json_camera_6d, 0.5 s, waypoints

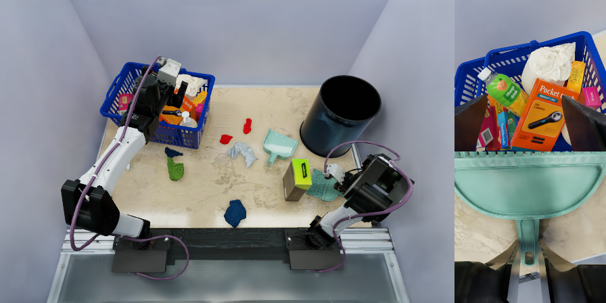R 479 173 1008, -17 41 90, 45 -78 44, 21. L -207 -227 869, 14 -74 66, 92 35 20, 89. Camera 978, 1 -48 -88
{"right": {"position": [0.479, 0.173, 1.008], "rotation": [-0.879, -0.475, 0.052, 0.447, -0.778, 0.442], "gripper": 0.021}, "left": {"position": [-0.207, -0.227, 0.869], "rotation": [0.373, -0.582, -0.723, 0.918, 0.345, 0.196], "gripper": 0.089}}

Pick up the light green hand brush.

{"right": {"position": [0.451, 0.091, 0.825], "rotation": [-0.588, -0.791, 0.170, 0.808, -0.564, 0.173], "gripper": 0.000}, "left": {"position": [-0.207, -0.227, 0.869], "rotation": [0.373, -0.581, -0.724, 0.918, 0.345, 0.196], "gripper": 0.089}}
